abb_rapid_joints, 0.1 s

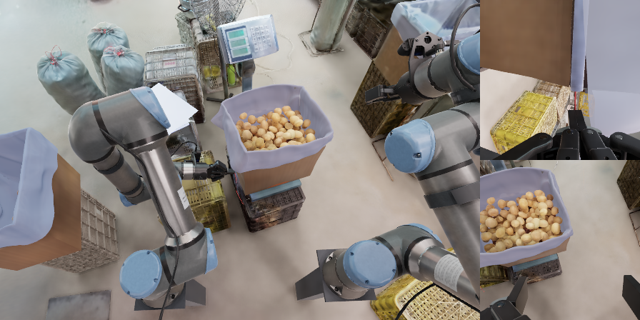R joints -72 -54 -111 -78 83 15, 370 -361 1202, 48 2 -88, 1 -100 -2, 88. L joints -70 -137 -132 -37 22 30, 444 67 697, 11 -95 -31, 17 -29 94, 1. Camera -110 25 1754, 50 0 -87, -4 -100 -3
T_ROB_R: MoveAbsJ [-72.3,-53.6,-110.8,-77.5,82.9,14.7], vmax, fine, tool0;
T_ROB_R: g_MoveTo 87.6;
T_ROB_L: MoveAbsJ [-69.5,-136.7,-132.5,-37.5,22.5,30.4], vmax, fine, tool0;
T_ROB_L: g_MoveTo 0.8;

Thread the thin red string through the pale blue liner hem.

T_ROB_L: MoveAbsJ [-69.7,-136.8,-131.7,-37.7,22.3,30.0], vmax, fine, tool0;
T_ROB_L: g_MoveTo 0.0;
